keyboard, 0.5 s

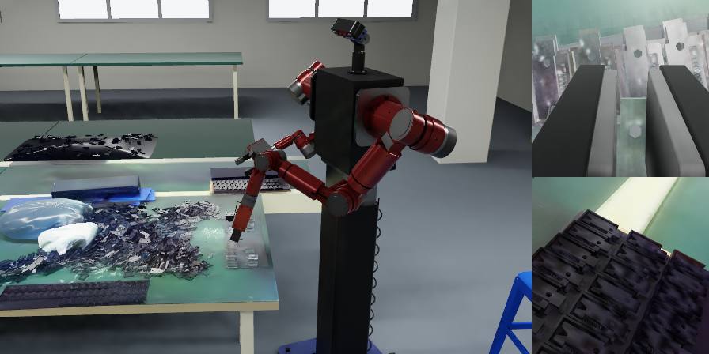R -97 761 2205, -85 41 -33, -46 -28 84, 78. L -99 803 1632, -33 94 4, 11 0 99, 8. Camera 855, 0 34 94, 100 0 0

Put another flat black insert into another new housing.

L> d65 f6 s52 k1 q3 l1 x2
